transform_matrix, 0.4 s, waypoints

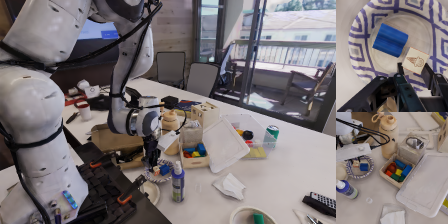R 358 24 45, -6 -7 -100, -95 -30 8, 32. Camera -17 -483 632, 62 65 -43, 71 -70 -3
matrix: 0.309 -0.949 -0.058 0.358 -0.950 -0.305 -0.071 0.024 0.050 0.077 -0.996 0.045; gripper: 0.032

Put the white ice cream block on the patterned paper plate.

matrix: 0.309 -0.949 -0.055 0.359 -0.950 -0.305 -0.072 0.024 0.052 0.075 -0.996 0.038; gripper: 0.020
